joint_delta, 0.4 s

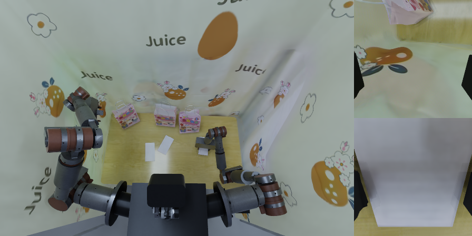R joints -82 96 89 -116 -3 127 20, 318 -230 29, -7 1 -100, -13 -99 0, 70. L joints 127 -108 -47 -102 125 53 137, 435 437 354, 29 0 -96, -96 1 -29, 72. Camera 1 -24 1309, 40 0 -92, 1 -100 1

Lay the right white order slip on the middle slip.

R523523478505478516515498 L499502502501502502500499
